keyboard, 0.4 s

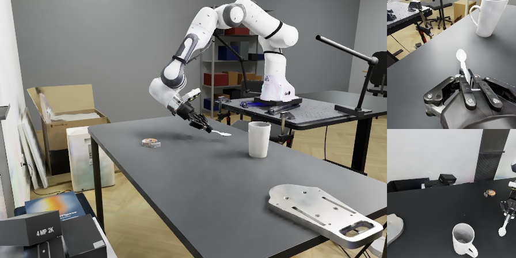R 74 367 1368, 78 55 -28, -37 6 -93, 12. Camera 417, 0 26 97, 100 0 0

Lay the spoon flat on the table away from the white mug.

> f12 x12
